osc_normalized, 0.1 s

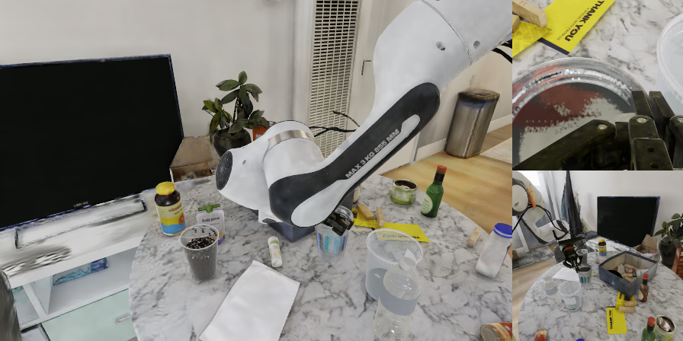R 530 85 167, -29 -77 -57, -94 35 1, 6. Camera 267 612 584, 65 -61 -44, -69 -72 -2

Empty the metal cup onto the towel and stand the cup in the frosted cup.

[0.000, 0.000, 0.000, 0.000, 0.000, 0.000, 1.00]
